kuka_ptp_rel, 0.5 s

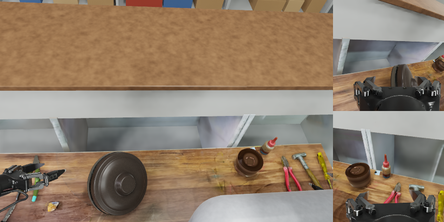R joints -113 54 59 96 28 1 -39, 296 -430 150, 75 34 -57, 40 -92 -2, 88. L joints 105 -42 -70 -96 -42 34 64, 322 418 264, 54 -62 -57, -43 -79 44, 88. Camera -9 203 996, 57 -12 -81, -8 -99 10

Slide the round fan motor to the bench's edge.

L: PTP_REL {A1 -22.81, A2 11.04, A3 35.13, A4 20.30, A5 -12.61, A6 -1.83, A7 6.55}
